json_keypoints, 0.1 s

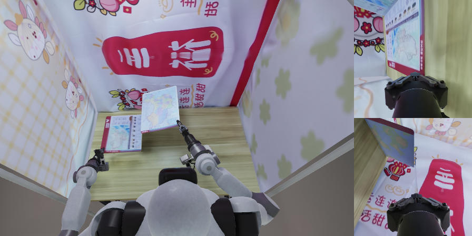R 498 -16 284, 90 41 -13, 0 30 95, 2. L 485 450 7, 80 1 -60, -60 -1 -80, 0. Camera -85 5 1203, 55 -2 -84, -4 -100 0
{"right": {"points": [390.1, -65.4, 299.0, 498.3, -19.1, 273.3, 498.3, -12.7, 293.8]}, "left": {"points": [389.4, 448.5, 79.7, 478.8, 449.6, -0.9, 490.9, 449.8, 15.0]}}

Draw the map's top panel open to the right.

{"right": {"points": [386.9, -118.9, 282.2, 494.8, -71.6, 257.5, 494.7, -65.6, 276.6]}, "left": {"points": [388.2, 448.7, 76.5, 477.0, 450.4, -4.8, 489.2, 450.7, 11.0]}}
